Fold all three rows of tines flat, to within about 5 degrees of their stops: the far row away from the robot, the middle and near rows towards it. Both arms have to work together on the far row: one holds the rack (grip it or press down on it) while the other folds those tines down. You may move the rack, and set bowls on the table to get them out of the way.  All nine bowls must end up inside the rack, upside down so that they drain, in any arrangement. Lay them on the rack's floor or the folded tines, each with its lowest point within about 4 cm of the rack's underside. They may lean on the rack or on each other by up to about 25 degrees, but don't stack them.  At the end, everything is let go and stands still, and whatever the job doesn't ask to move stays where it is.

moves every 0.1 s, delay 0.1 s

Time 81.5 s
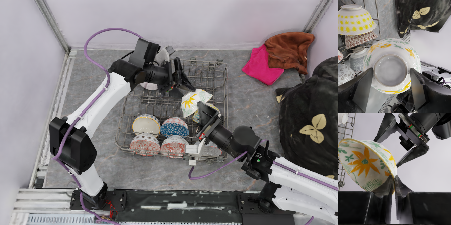C561 R518670352427503568483403486005 L512674369582555515557418491059

L501503499
R500502500 L501503499
R500502500 L501503499
R500502500 L501503499
R500502500 L501503499
R500502500500500499524 L501503499
R500502500500500499524 L501503499
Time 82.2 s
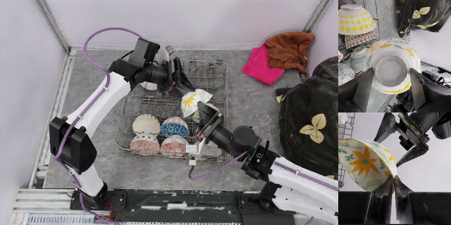C561 R518670352426503568483403485006 L512674369582555515557418491058

R501503501500501499521 L501503499500501501460
R505511504497504497500 L499500506504499500460
R506512505496505497500 L497499510505497501460
R506512505496505497500 L497499510505497501460
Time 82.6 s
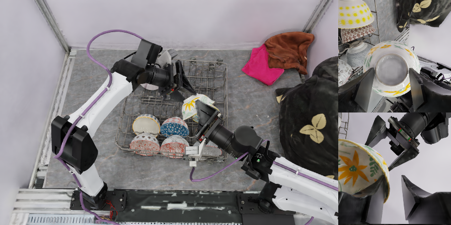C561 R516667351423499564486403481028 L513675366583556509556418493056

R505512505496504497500 L497498509505497501490
R506511504497504497500 L497499509505497501490
R507511503497504497500 L497499509504497501490
R515509495497504497500 L495498511504498500490
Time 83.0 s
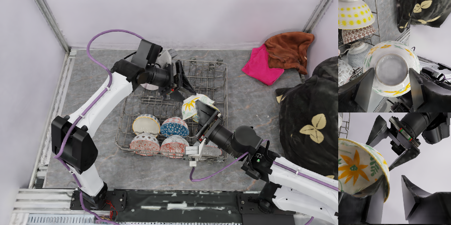C561 R517668351424500565485403482028 L513675366582556510557418492056

R523507486497503498500 L492497511503498500490
R529510481495505499500 L488500520505499502490
R531514482492508501500 L482504530507498504490
R524524495486513501500 L480513542512497510490
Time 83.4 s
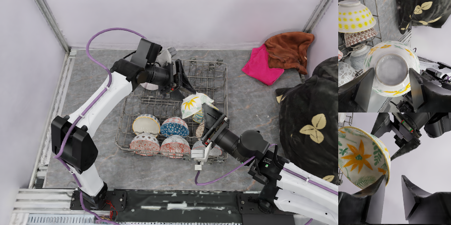C561 R523667347426500567485403483029 L512675369582556513557419487056

R516542507478516500500 L483520545515497514490
R507549512479513496500 L491513529512499511490
R506551514477514496500 L494510528514500512490
R508542513478516499500 L494509531517500513490
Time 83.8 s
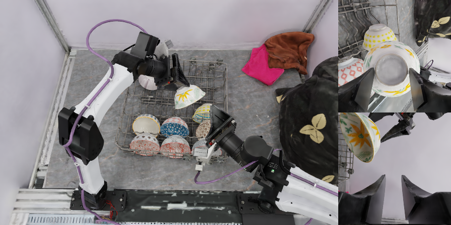C561 R528671347435505576488401496029 L508682381574564523567429479056

R507530508482513501500 L496504526514500509490
R507526509482514503500 L495509531515499511490
R509527510480516504500 L495511534517499512490
R507525508483512502500 L498505530515499509490
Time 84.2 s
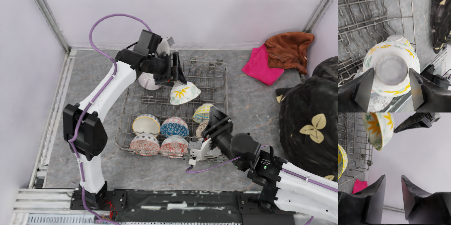C561 R529679351446517582488402513029 L505686389565569531576442471056

R508526508482514503500 L499506535518499510490
R510529509481516503500 L500505538520499511490
R509525508483514502500 L502498533518500508490
R510529509482515503500 L502500539520500509490
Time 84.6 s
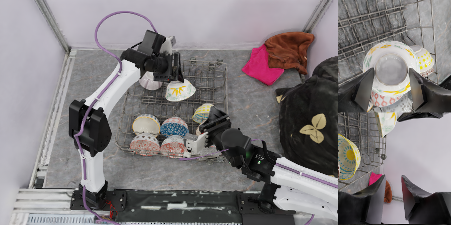C561 R530684353456527586495404527029 L503693397555573540583457464056

R512535510480517503500 L500502542522499511490
R512526508484514503500 L501497536519499508490
R508534510484514502500 L502499538520499508490
R507542510485512502500 L502499539521499509490
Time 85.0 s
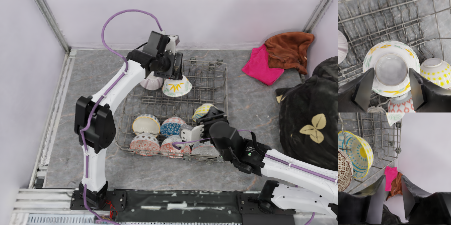C561 R531691356466538586502409541029 L502698405547573550587473458056

R505543511486512501500 L502497538521499508490
R505535508489509501500 L502503536519499507490
R502521504493506503500 L502506531516499505490
R502510503495505504500 L502509528514499504490
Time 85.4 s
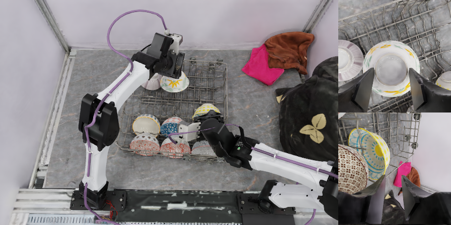C561 R532701359474548584505414550029 L501701413540569560588488455056

R502509503496504503500 L502512523512498503490
R502510503496503502500 L502512519510498502490
R501508502496502501500 L503508515508499501490
R501506501497502501500 L505504512507499500490
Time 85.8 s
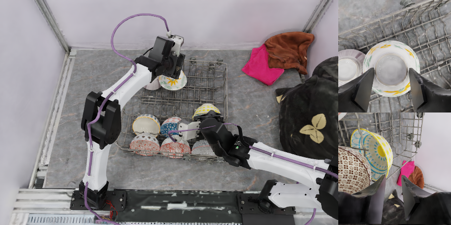C561 R532703359475548584508415552029 L500706418536567565589497454056

R501506501497502501500 L505502510506499499490
R501505501497501501500 L505503508505499498490
R501504501497501501500 L505506507504499498490
R501503500 L504508506504499498490
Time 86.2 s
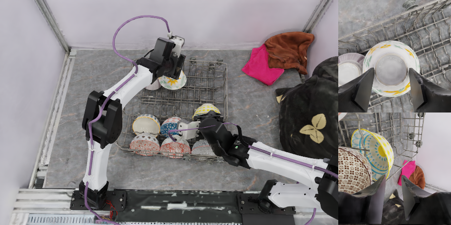C561 R532704359476549584509415552029 L501707420536565567588499453056

R500503499 L504506506504499498490
R499504498 L504502505503499498490
R500505498 L505498506503498497490
R500504498 L505496506504498497490
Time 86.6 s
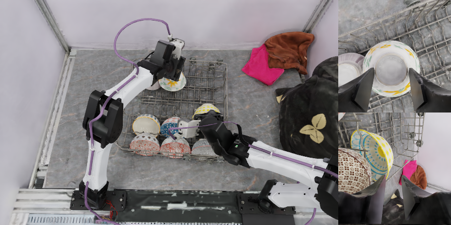C561 R532704360476549584511416553029 L500710420535565567588500453056

R501502499 L505495505504498497490
L505495505504498497490
L505496504502499497490
L503497502
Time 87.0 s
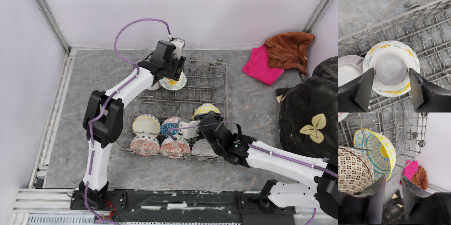C561 R532705359476551583510417554029 L501710421535563569589501453056

L501498501
hold
hold
hold
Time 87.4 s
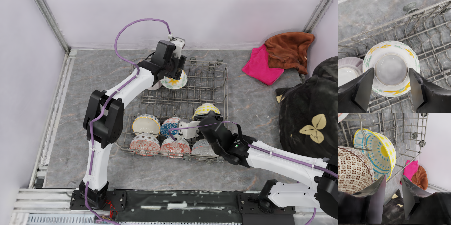C561 R532705359476551583510417554029 L502709421536562569589500454056

hold
R502502503500501499500 L507507501502500501490
R505505505499501498500 L515513502505500502490
R504507507499501497500 L515522505505500502490
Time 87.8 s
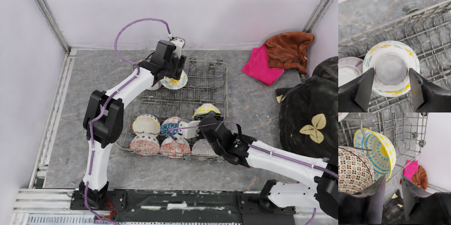C561 R533705360476551583510417554029 L502709422536562570589500454056

R502509508499501497500 L511530507504501502490
R497512512497501496500 L502531510
R495513518497502495500 L494527513
R493513522497503495500 L493516512
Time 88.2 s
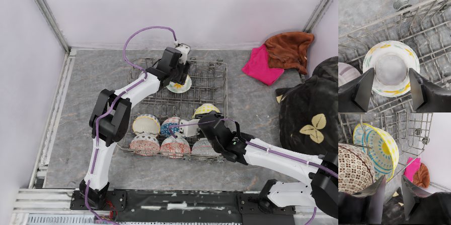C561 R534708362480554582509418556029 L507718422536561570588501453056

R494515522497503495500 L492508511503500501490
R495511517498502496500 L492504508
R496506513 L493504505
R496501507502500499472 L494503504501500502518
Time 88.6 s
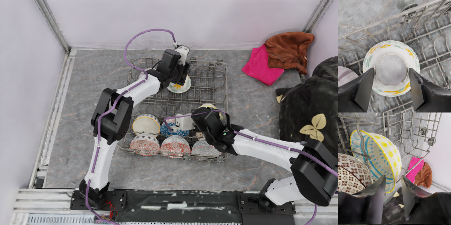C561 R534713368487559580507420560029 L507721424536559572589501454056

R496498504504499499472 L494503503501500502518
R497498503509499499483 L493494503501500502518
R499504498510499497495 L493488500
R501504497514499496500 L492476495497500501500
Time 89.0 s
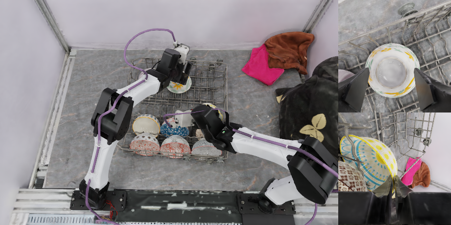C561 R533711370487555583509418556005 L507720425537557573589502454073

R502503496515499495500 L493461491496501499500
R502502497514500495496 L494452490496501498500
R502498497514500495497 L493443482494501493500
R503495498516501496497 L494438473493502488500
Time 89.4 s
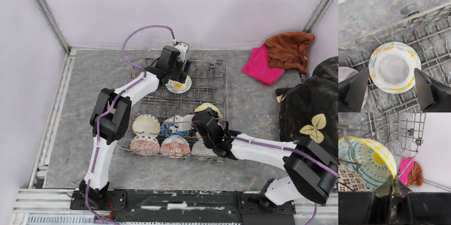C561 R532711370486545588507412546005 L506716425537559572589501454073

R504492498517501496497 L494441466490502485500
R505484499518502497497 L494445462488503483500
R504477499518503498497 L494454458485503483500
R503471499519503499497 L494464455483504483500
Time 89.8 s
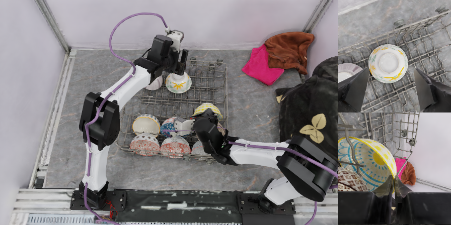C561 R533712370486536592503407537005 L504697421545555570587488453073

R503462499516503500497 L494465446480504481500
R504455498513503500497 L494460439478505478500
R505444497509503500497 L499457431478505475500
R504430497508503501497 L504455426478506474500
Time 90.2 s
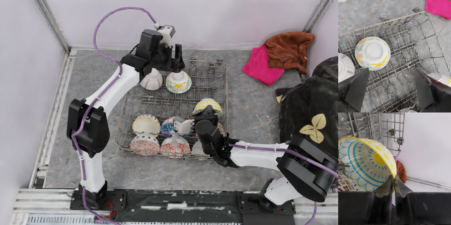C561 R533705370487528595501404528005 L502685411557553563582467453073

R500431496509499502497 L508463427479506476500
R498443493510495501497 L510471433480506478500
R498462489509493498497 L510478439480505480500
R493473487509488496497 L510480442481505481500
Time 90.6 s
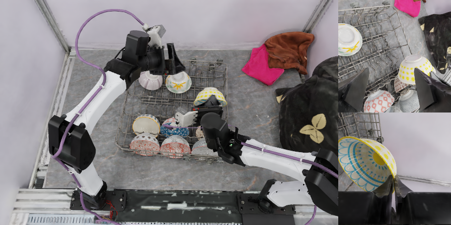C561 R533687370485519597505402520005 L502672394570546555571444457073

R488476484511483497497 L511477444483505481500
R488479484511482498497 L511475449486505483500
R487476482514479499497 L510479458489505486500
R483471481517476501497 L509484468491504489500
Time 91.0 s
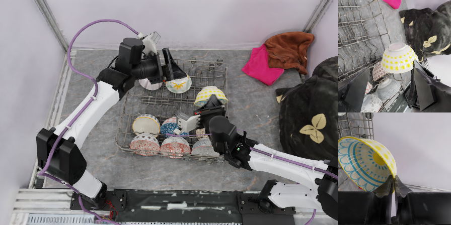C561 R532683367474516595498401516005 L503667382578540549560429463073

R481467478520474502497 L506494477492504494500
R481464477521472503497 L505499482493504497500
R479466474522472503497 L504501485494504498500
R481469475521474504497 L503501486495503499500
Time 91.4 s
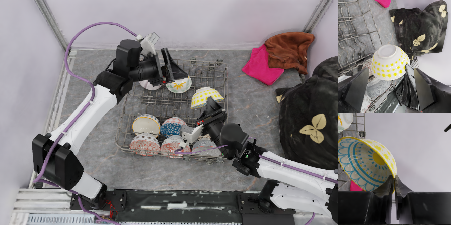C561 R528679362453507588494400504005 L504664379580537547555424465073

R484474477519479504497 L503501486496503499500
R485476479517481504497 L503502486496503499500
R489476481516484505497 L502502487496503500500
R492476482515486505497 L501500490497502500500
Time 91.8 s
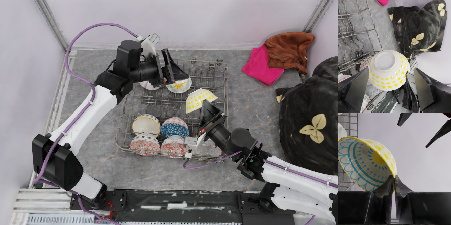C561 R523677358437499577493400493005 L505664377581537545554423466073

R493476482515487506497 L500500494
R494476483514488506497 L499501497
R496477486513491506497 L499502499
R498478486513492506497
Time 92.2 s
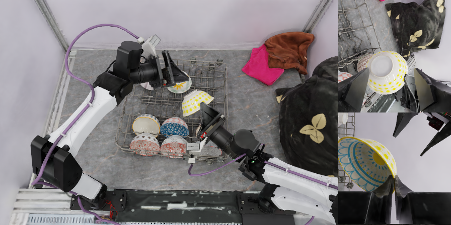C561 R520676355428495570494401488005 L505664375582537543553422467073

R498477485513492506497
R500479487512493506497
R501479489511495506497
R502479491510497506497
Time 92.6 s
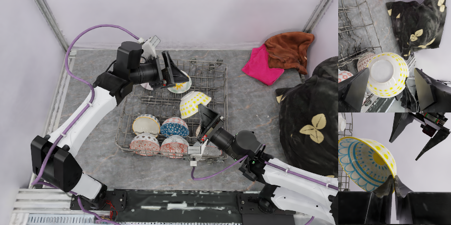C561 R519675353424493565495401484005 L505664375582538543553422467073

R503480492509498506497
R503481492509498506497
R504481493509498505497
R503482494508499505497
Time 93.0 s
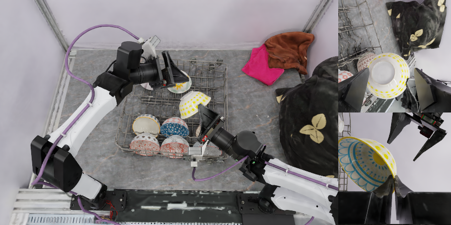C561 R519674353423491564496402482005 L505664375582538543553422467073

R503483496507500505497
R502486497505500505497
R501491498503500503497
R501496499
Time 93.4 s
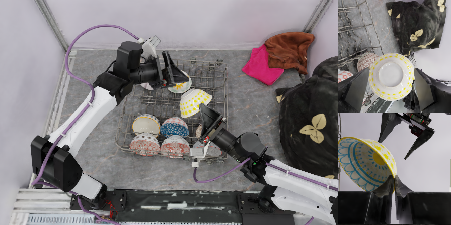C561 R519671352423485562500403476005 L505664375582538543553422467073

hold
hold
R499502500
R499502500
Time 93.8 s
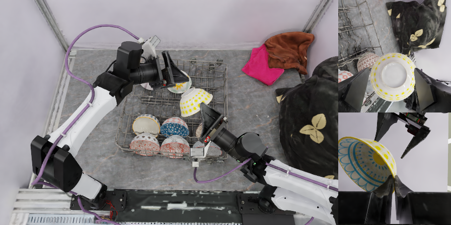C561 R519670351423483562501403475005 L505664375582538543553422467073

R500502501
R500502501
R500502501
R499502500
R500502501
R500502501
L505502497500502500500
R499502500 L508505493499503501500
L511507491499503501500
L512509490499504502500
L510510492499503502500
L507511495498502502500
L506513496498502502500
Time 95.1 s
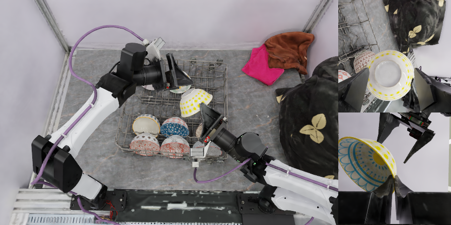C561 R519670351423484562500403475005 L508664372584538540552422465073

L506514495498502503500
L507516495497502503500
L506516496497502503500
L504516498497501503500
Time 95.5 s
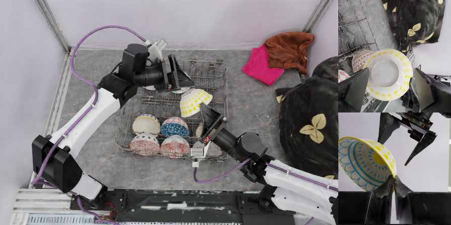C561 R519670351423484562500403476005 L510664371584538538551422464073

L502516500497500503500
L501515500498500503500
L501515500498500503500
L501515499498501503500
L501514499497501502500
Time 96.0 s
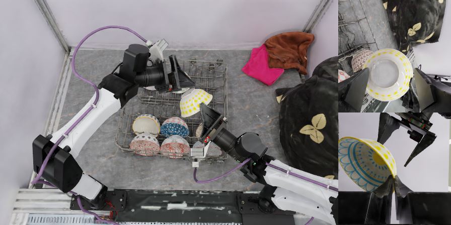C561 R519670351423484562500403476005 L510665371584538538552422465073

L501513499498501502500
L500509499
L500503499
hold
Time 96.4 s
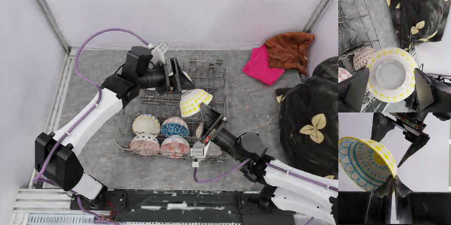C561 R519670351423484562500403476005 L511669370584541537553422466073

L500498500
L500498500
L500498500
L500498500
